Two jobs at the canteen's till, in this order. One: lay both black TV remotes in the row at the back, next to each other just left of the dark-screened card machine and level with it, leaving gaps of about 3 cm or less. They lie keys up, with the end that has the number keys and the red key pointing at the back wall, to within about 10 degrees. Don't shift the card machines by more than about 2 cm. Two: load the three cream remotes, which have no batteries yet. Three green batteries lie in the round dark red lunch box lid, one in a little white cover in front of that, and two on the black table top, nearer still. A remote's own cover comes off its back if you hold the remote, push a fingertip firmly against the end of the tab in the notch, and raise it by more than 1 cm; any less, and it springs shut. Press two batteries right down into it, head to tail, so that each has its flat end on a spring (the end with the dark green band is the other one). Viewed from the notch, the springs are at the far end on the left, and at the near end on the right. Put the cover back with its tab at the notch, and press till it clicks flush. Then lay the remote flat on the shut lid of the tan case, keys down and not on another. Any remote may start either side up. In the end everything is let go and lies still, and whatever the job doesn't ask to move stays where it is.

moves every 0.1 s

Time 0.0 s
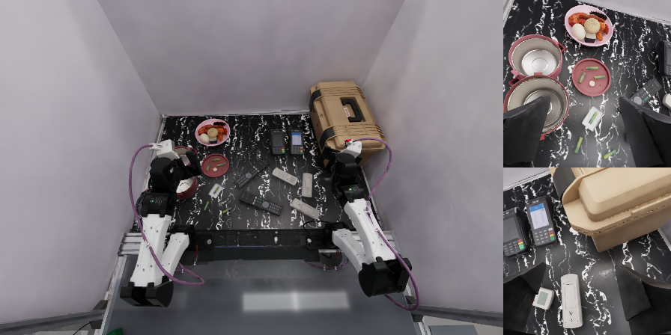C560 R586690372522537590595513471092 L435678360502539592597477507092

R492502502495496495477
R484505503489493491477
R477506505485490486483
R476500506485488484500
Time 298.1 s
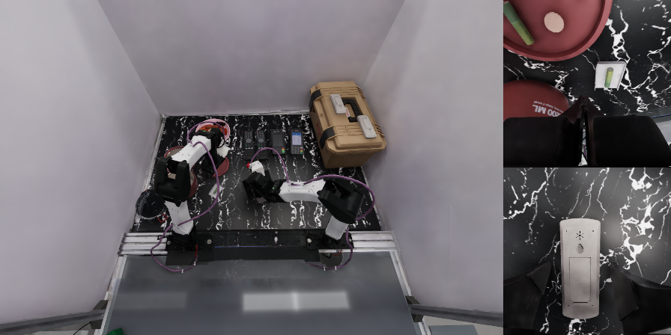C560 R504734357470574561589500545078 L450724367498600494586498449000

R503505498
R503504498
R501502499
hold
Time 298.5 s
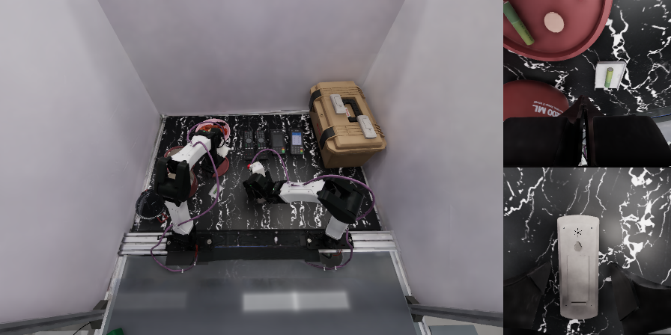C560 R505736357470574561589499545078 L450724367498600494586498449000

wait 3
R500490500
R500480500
R500471500
R500461500
R498453501
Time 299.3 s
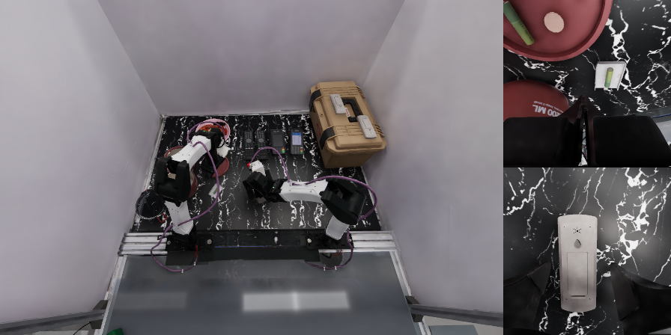C560 R505731357471575560589498545078 L450724367498600494586498449000

R498451501
R500464499499494496515
R502476497497488490515
R503487495496482485510
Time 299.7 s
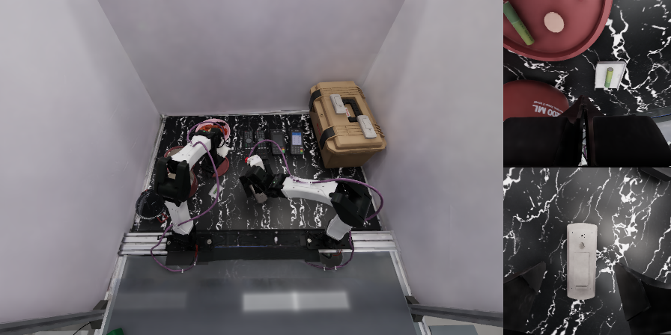C560 R504722357471575560587495549092 L450724367498600494586498449000

R503493494495478483500
R502499493494476483500
R503503492493475482500
R503502493493474483500
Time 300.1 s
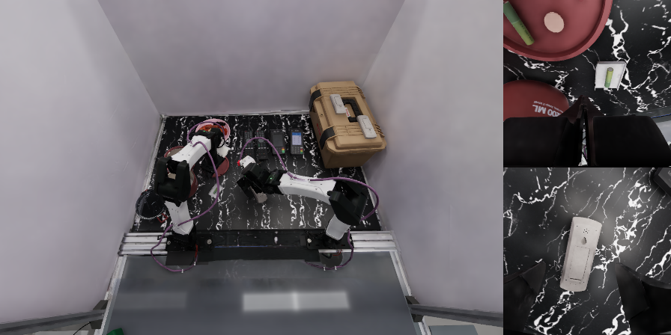C560 R504722356471581551574485565092 L450724367498600494586498449000

R502500494493473484500
R502499495493473485500
R503499495493473486500
R503500495493472487500
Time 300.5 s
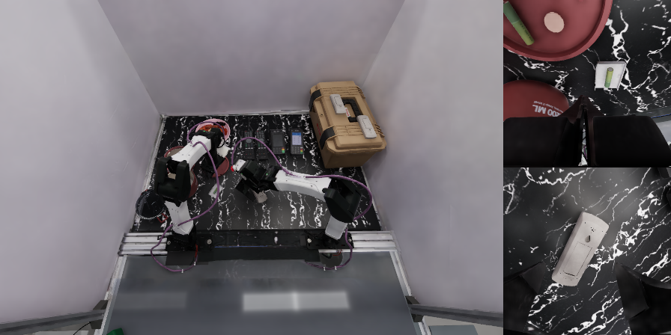C560 R503723355472587541554478581092 L450724367498600494586498449000

R503500495492472487500
R502499495492472488500
R502499495492472489500
R503499494492471490500
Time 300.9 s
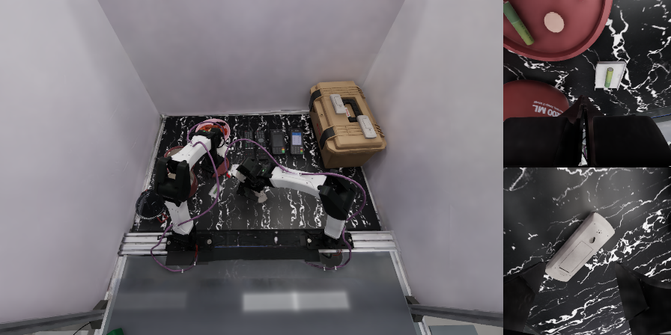C560 R503724354474591532533477592092 L450724367498600494586498449000

R503499494491471491500
R502498495491471492500
R502498494491471492500
R503499493491470493500
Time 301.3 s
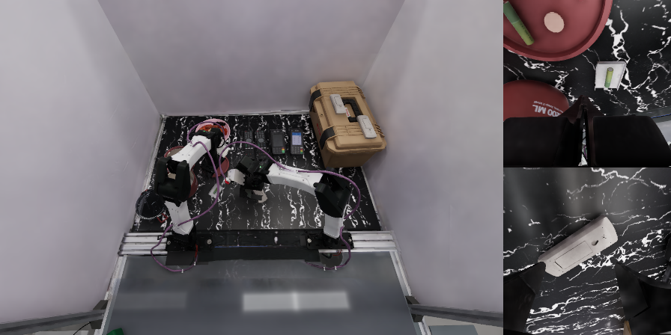C560 R503724354476595521504480598092 L450724367498600494586498449000

R503499493491470493500
R503499493490470494500
R502498493490470495500
R503499493489470496500
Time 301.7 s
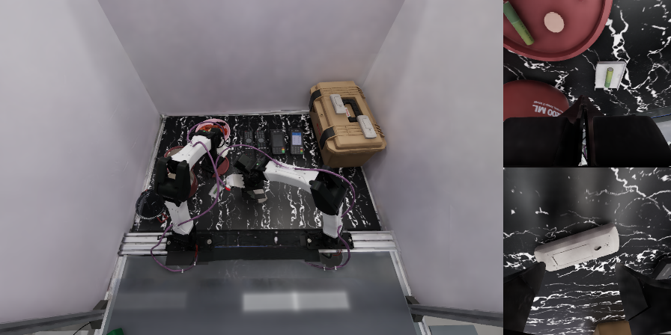C560 R503725353478597510477485596092 L450724367498600494586498449000

R503498492489470497500
R503502492490477499500
R503505492491485500500
R503507492493492500500
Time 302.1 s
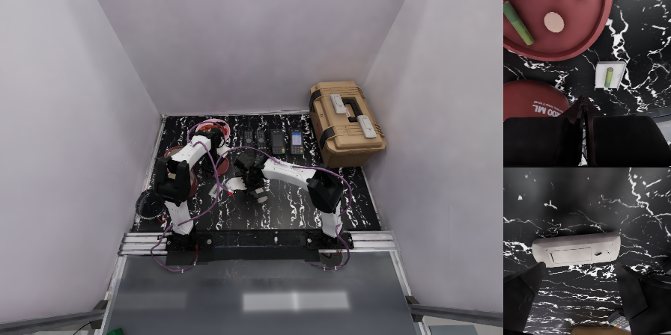C560 R503727353479598502458489590092 L450724367498600494586498449000

R503509492493495500500
R504511492493497500500
R504513492493498500500
R504513493494499500500
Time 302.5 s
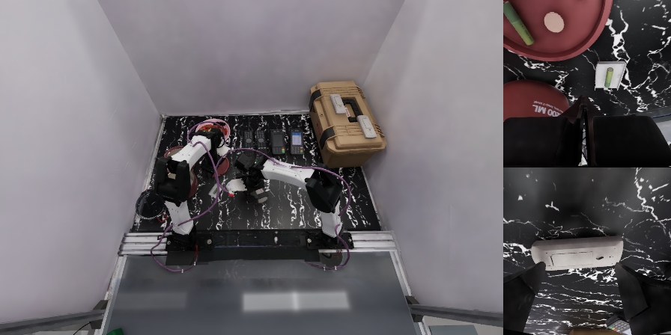C560 R503728353480598501456490589092 L450724367498600494586498449000

R503510493494499501500
R503506494494499501500
R503504494494499501500
R503502493494499501500
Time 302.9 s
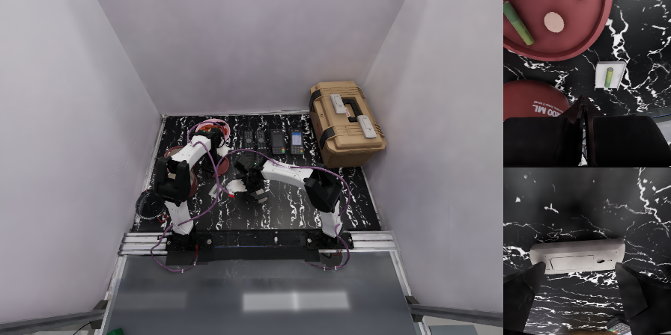C560 R503730353480598501456490589092 L450724367498600494586498449000

R503503493494499501500
R503503493494499501500
R503502494494499500500
R503501495496499500500
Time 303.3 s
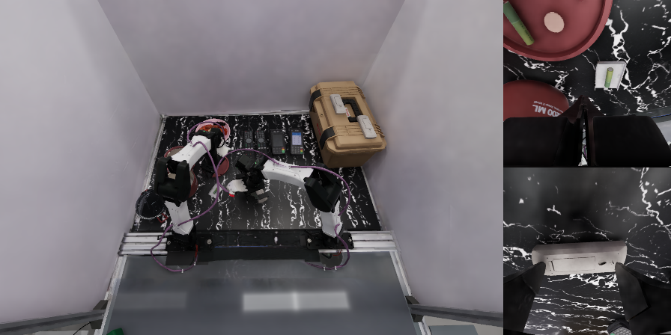C560 R503731353478598498456492589092 L450724367498600494586498449000

R503501495497499499500
R502500497
R502500498
hold
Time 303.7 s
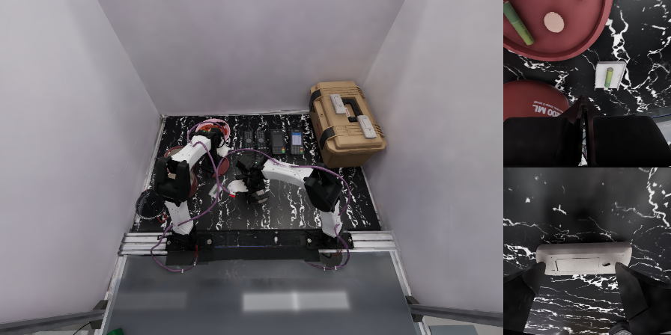C560 R504731351479598495455495589092 L450724367498600494586498449000

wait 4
R500502502
R500504502
R500506503
R500508503
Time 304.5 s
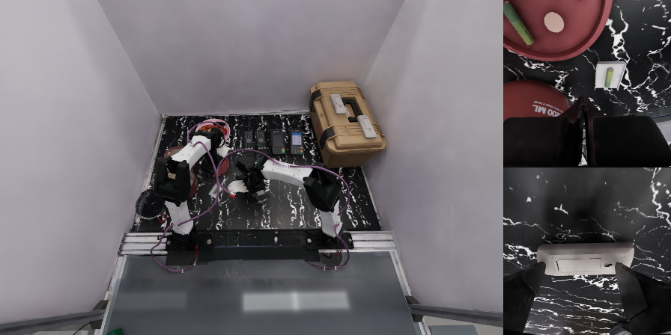C560 R504732351480598495455496589092 L450724367498600494586498449000

R500507503
R500506503
R505509499499501499500
R509514494497501496500
R514519490494501494500
R518524486492501491500
R518524486492501491500
R518523486492501492500
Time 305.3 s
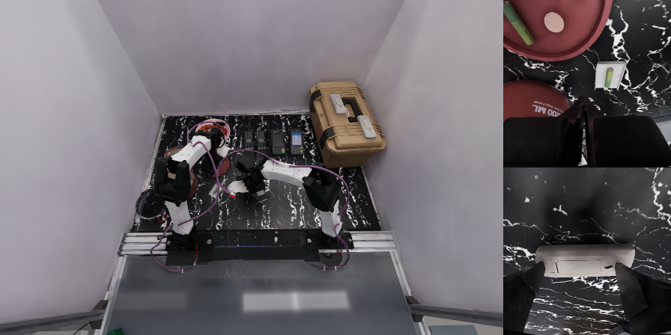C560 R504732351480598495455495589092 L450724367498600494586498449000

R517523487493501492471
R516523487493501492471
R517523486492502492479
R517524485492502492500
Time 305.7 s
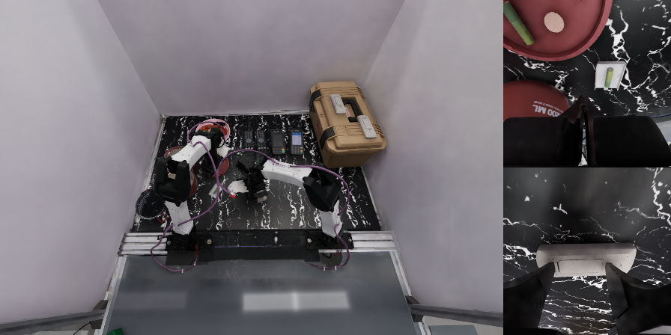C560 R504732352480598495454495589066 L450724367498600494586498449000

R517524486492502492500
R516524486492502492500
R517524486492502492500
R517524486492502492500
R516524487493502492500
R515524488491502491500
R514524490489502490500
R511523493488501490500
R509522496487501490500
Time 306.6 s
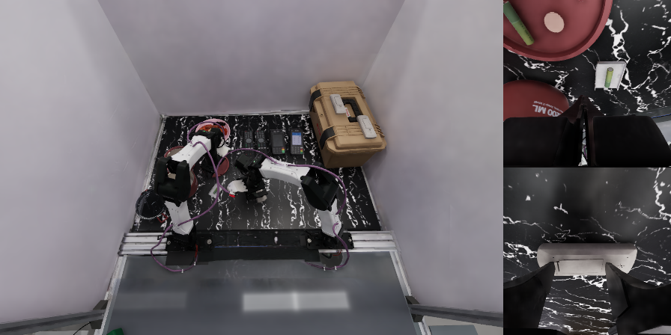C560 R504732352483598492454500589065 L450724367498600494586498449000

R507522499486501491500
R504521502487500492500
R501522504487500493500
R500522505488499494500
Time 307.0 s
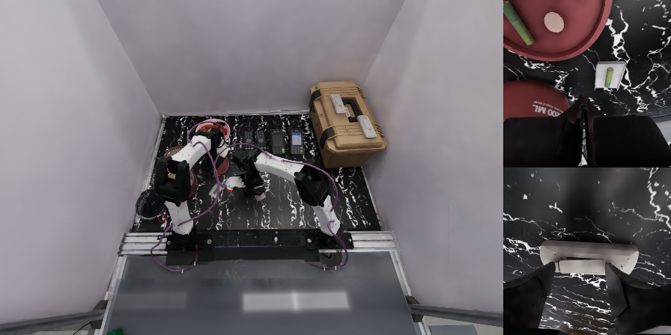C560 R503731354487598485455508589064 L450724367498600494586498449000

R501523503490499495500
R501523503491498496500
R500524504492498496500
R498524506492498496500
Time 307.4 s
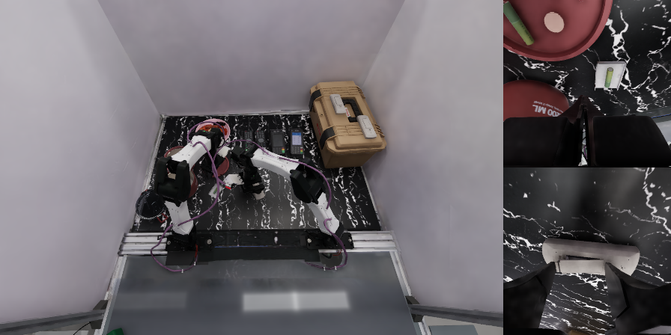C560 R502730355490597478456516588064 L450724367498600494586498449000

R498525506493498497500
R497526507494498498500
R496526509495498498500
R494527510495498499500
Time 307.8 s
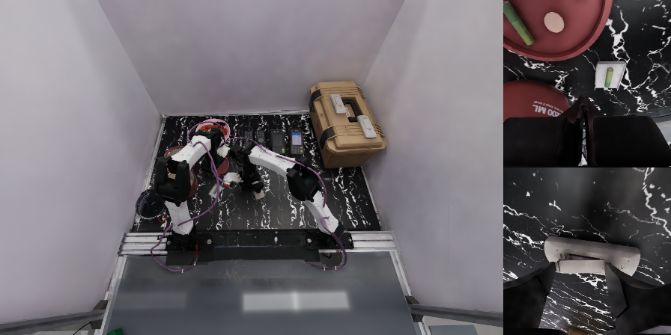C560 R502730356492596473456521587064 L450724367498600494586498449000

R494527510497498499500
R495528509
R495528509
R495528509
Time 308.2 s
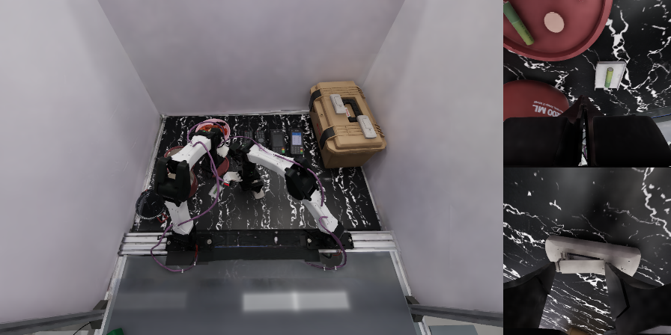C560 R502730356494595470456524587064 L450724367498600494586498449000

R495528509
R495528509
R495528509
R495528509
R495528509500498501490
R495528509500498501490
R495528509500498501492
R495528510500498501493
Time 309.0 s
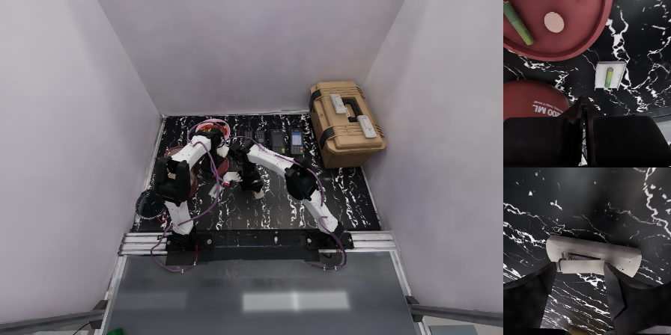C560 R502730356494595470456525586061 L450724367498600494586498449000

R495528510500498501493
R495528510500498501493
R495528510
R495528510
R496518508500499501490
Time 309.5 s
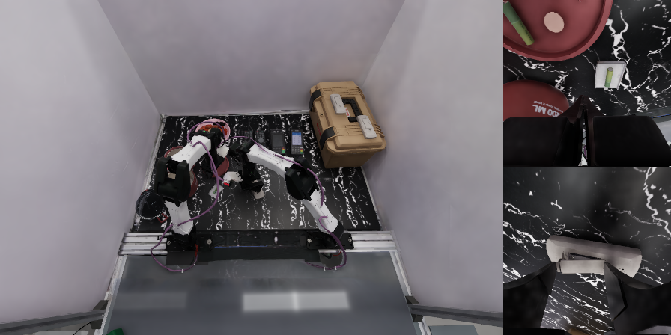C560 R502730356494595469456525586061 L450724367498600494586498449000

R497508506498500500490
R498498504497501500490
R499489501496502499490
R501477498502501503506
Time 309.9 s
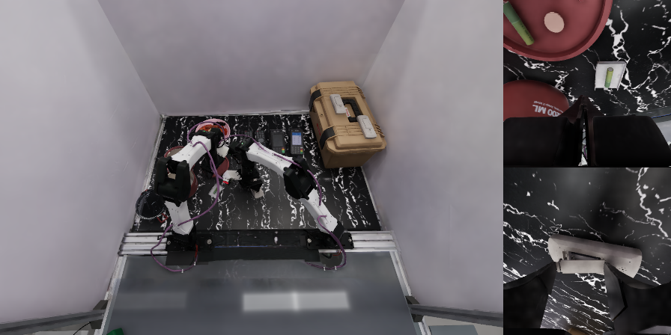C560 R501729357494595468457526586061 L450724367498600494586498449000

R502465495508501505500
R503467494508501505500
R500469497508501505500
R497477501507501504500
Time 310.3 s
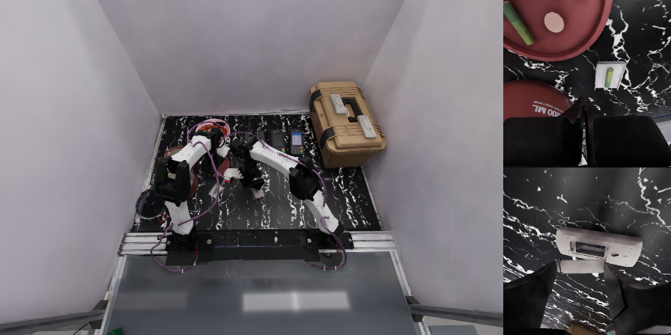C560 R502723357490595471456522587061 L450724367498600494586498449000

R499488500505501502500
R500491499504501501500
R500491499503501501500
R498488499503501501500
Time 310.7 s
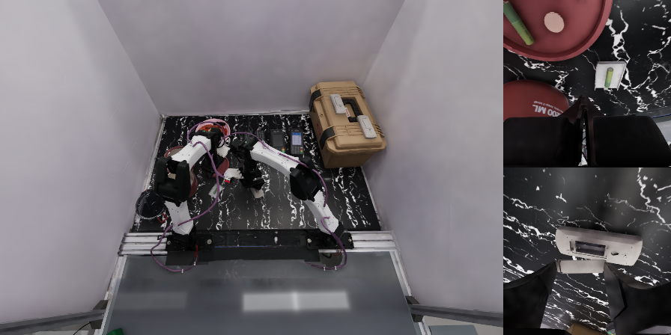C560 R502723356491596473457521588061 L450724367498600494586498449000

R498488500503500502500
R498492500
R499496500
hold
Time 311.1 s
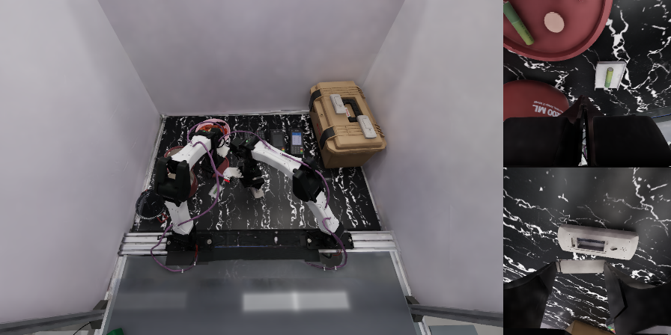C560 R502720356489596475457518588061 L450724367498600494586498449000

R500502500
R501503500
R500503500
R500503500
R500503500
R500502500
R500502500
R500502500
R500502500
R500502500
R500502500
R500502500
R500502500
R500502500
R513501508501506499500
R526501516502511498500
R537500521504515497500
R543492529506518499500
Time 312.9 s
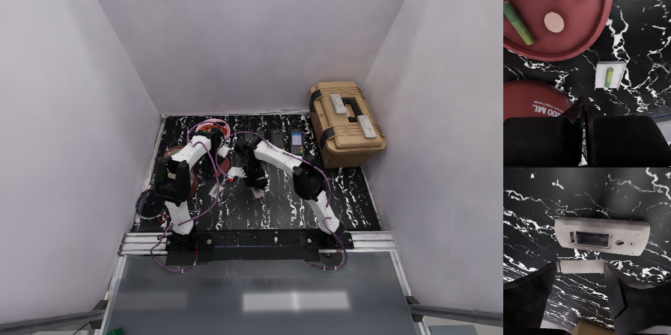C560 R507724358491596474462521590061 L450724367498600494586498449000

R542484531509519501500
R539483530510518501500
R539487528509517501500 L511505491500500500521
R540491527508517500500 L521511482500500500521
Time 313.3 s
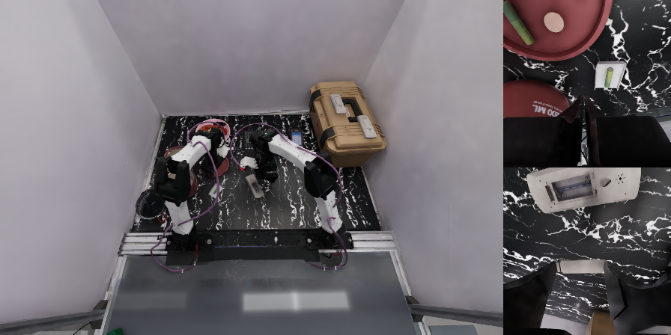C560 R522722367488598482482516597061 L450725366498600493586498449011

R541493527508518500500 L529517474500499500519
R542492528508518500500 L525512480
R541491528508518501500 L516504493503498499500
R540491528508518501500 L508499502504497498500
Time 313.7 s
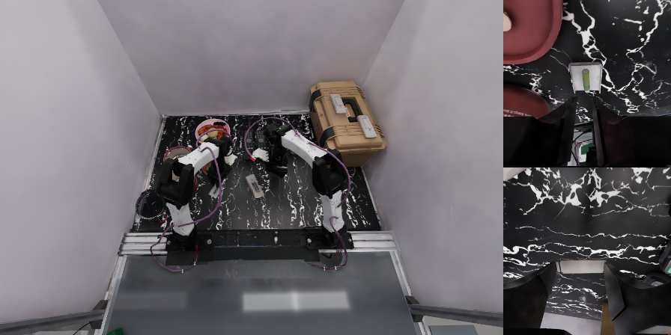C560 R533722374487598487498513599061 L457729360496600491585498447021

R541493527508518501500 L504498503503497498500
R541494527508518501500 L503498502503497499500
R541494526508517501500 L502498501502498499500
R541495527508518502500 L502505501
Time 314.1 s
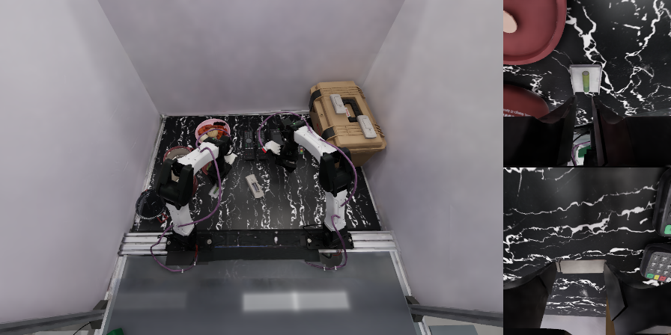C560 R547723382485599494518508598061 L457728361497600494586499449021

R541496527508518502500 L501513500
R540498527508518502500 L501520499
R536503525508517502500 L501517499
R530507521507515502500 L501512501
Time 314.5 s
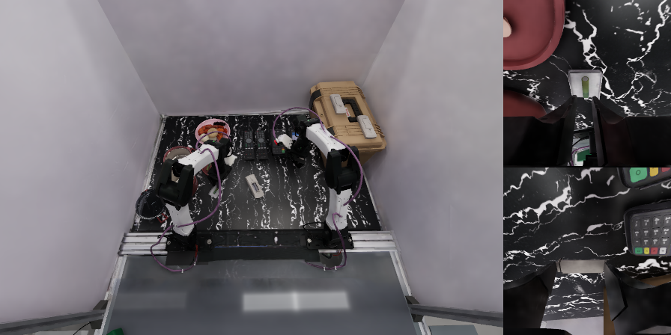C560 R559724390483599502535504594061 L457732360498600495586499449021

R524510518506513502500 L501508501
R519509516506511502500 L501507500
R515509515505510501500 L500506498
R510507510504507501500 L500506498
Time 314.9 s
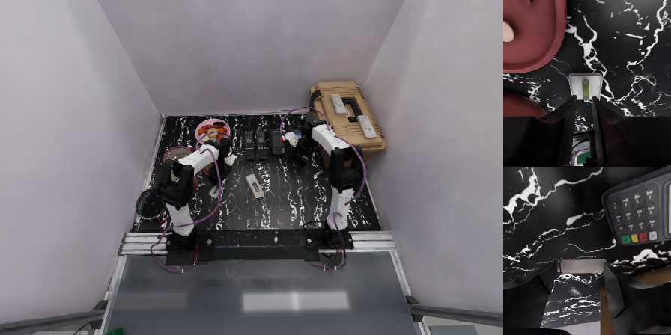C560 R565727393482598507544501590061 L458732361498600496586499449021

R506508507503504501500 L500506497
R504511504502503500500 L500506498
R503512503 L500505498
R503512504 L500503499
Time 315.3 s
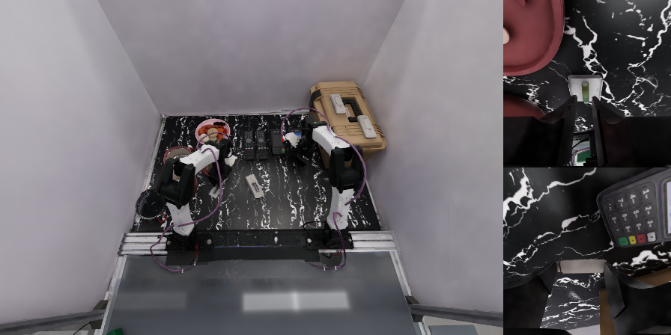C560 R565729394482598509546500589061 L457733361497600494586499449021

R503512504
R504513503
R504513502
R504511502
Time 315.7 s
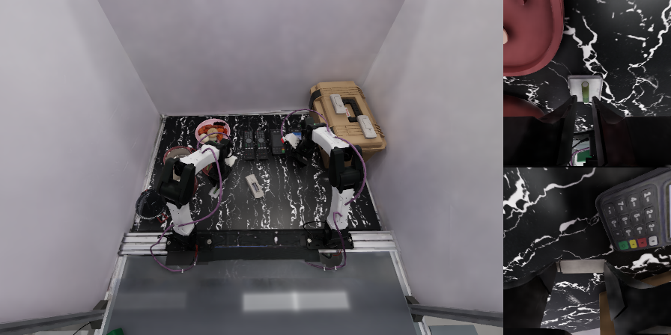C560 R565731394482598510546500589061 L457733361497600494586499449021

R504508502
R503506502
R504506502
R504506501
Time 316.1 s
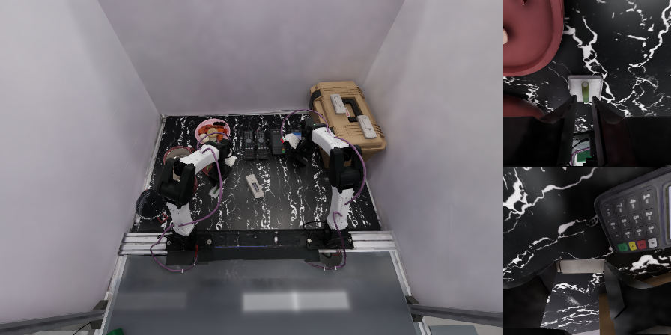C560 R565732394482598510546499589061 L457733361497600494586499449021

R504506501
R503504500
R502502501
hold
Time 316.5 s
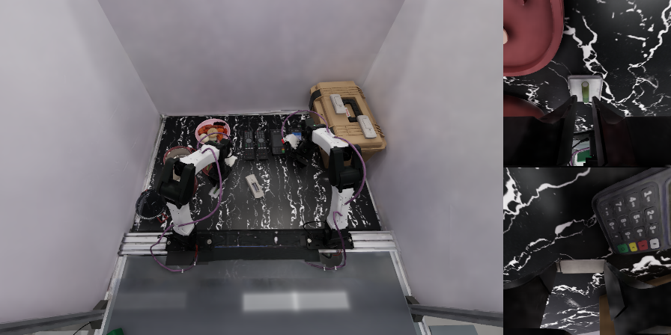C560 R566733395482598510547500588061 L457733361497600494586499449021

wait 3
L501503500
L501507500
L501510499
L500512499
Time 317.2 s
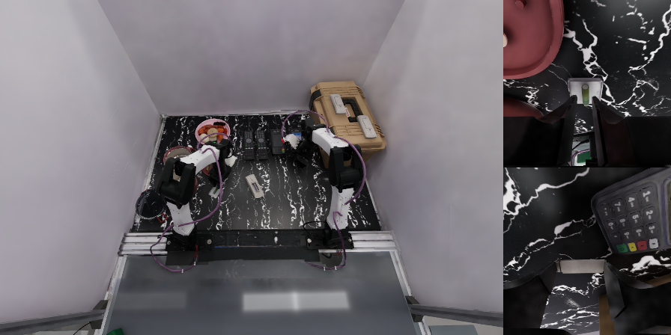C560 R566733395482598510547499588061 L457735361497600494586499449021

L500511499
L500510500500499499500
L500510500
L500510499
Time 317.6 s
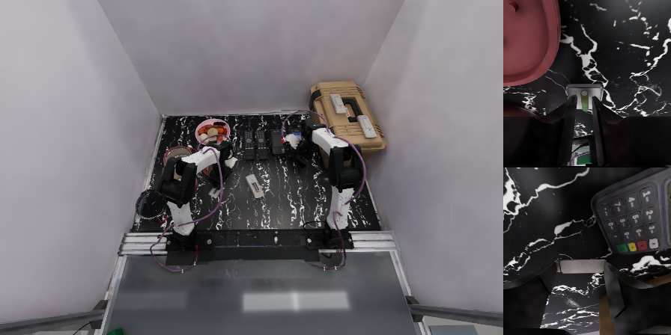C560 R566733395482598510547499588061 L458737360498600494586499449021

L500508499
L500505500
L500503500
L500502500
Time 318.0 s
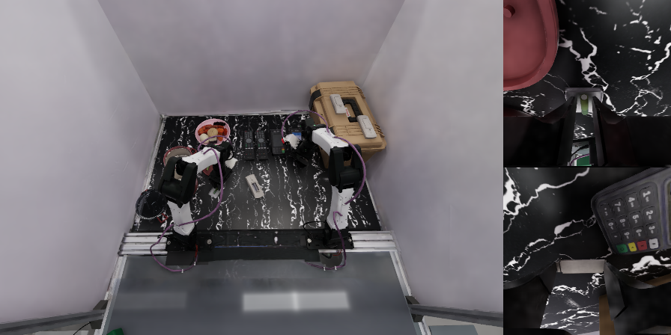C560 R566733395482598510547499588061 L458738360498600494586499449021

L500502499500499500479
L500502499500499500479
L500502499500499500488
L500502499500499500492
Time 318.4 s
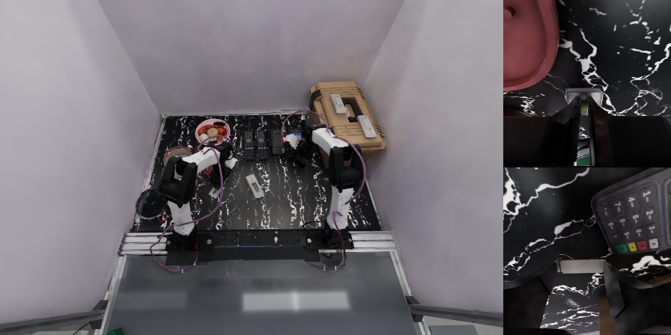C560 R566733395482598510547499588061 L458738360498600494586499449009

L500502499500499500492
L500502499500499500492
L500502499
L500502499
L500502499
L500502499
L500502499
L500502499
L500502499
L500502499
L500494499
L500486499
L500478499
L500470500
L507460502502493502492
L513453504505486504492
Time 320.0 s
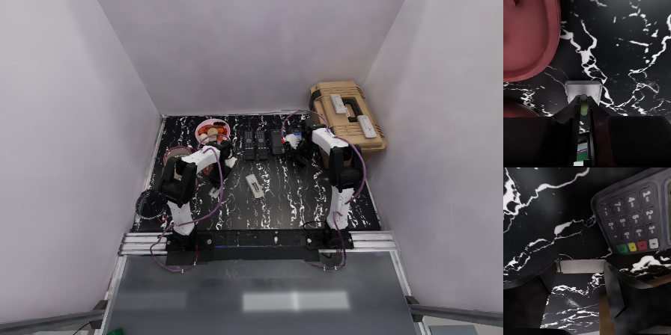C560 R566733395482598510547499588061 L458735360497600493588499452009

L522453504507480507492
L527457502508477509492
L530464500507475510492
L529470500507473511492
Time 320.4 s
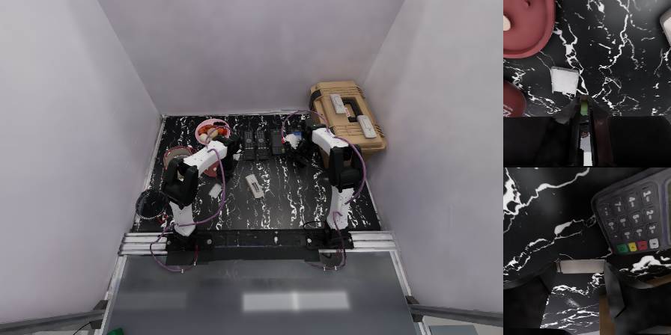C560 R566733395482598510547499588061 L469724362495600499595505470009

L529478500507472511492
L528482500507471512492
L529483501508472512492
L530483503509472511492
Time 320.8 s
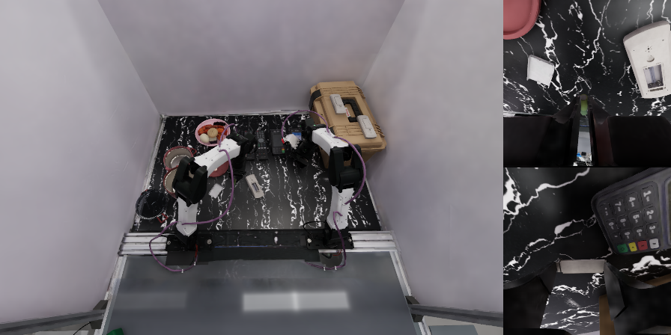C560 R566733395482598510547499588061 L481721362487599502599513493009

L529485503510472511492
L528487502510472511492
L527490502511472511492
L526493502512473511492
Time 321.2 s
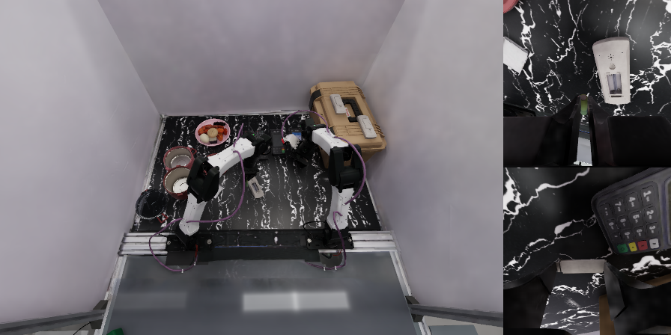C560 R566733395482598510547499588061 L493721363481598505597518515009

L514493502510479510492
L508498502509481509492
L503500502509483509492
L503502504510484508492
